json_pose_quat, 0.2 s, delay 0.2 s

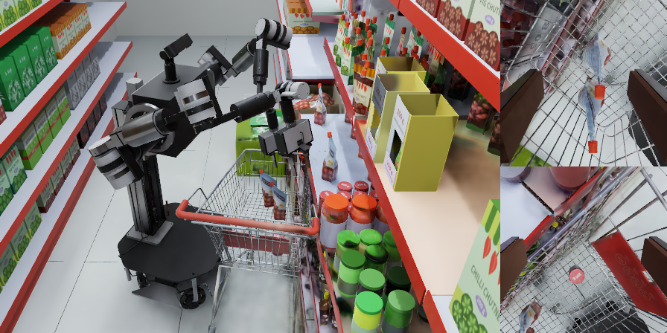R 589 -157 169, 32 -14 -94, -43 -90 -1, 65. L 436 116 -10, 19 7 -98, -60 -78 -17, 48. Camera 871 -1473 1090, -28 78 -56, 94 34 0
{"right": {"position": [0.589, -0.157, 0.169], "rotation": [0.032, 0.960, -0.220, 0.172], "gripper": 0.065}, "left": {"position": [0.436, 0.116, -0.010], "rotation": [0.063, -0.941, 0.324, -0.078], "gripper": 0.048}}

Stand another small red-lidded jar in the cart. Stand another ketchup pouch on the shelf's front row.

{"right": {"position": [0.661, -0.175, 0.162], "rotation": [0.038, 0.958, -0.237, 0.159], "gripper": 0.066}, "left": {"position": [0.428, 0.117, -0.089], "rotation": [0.066, -0.944, 0.315, -0.075], "gripper": 0.046}}
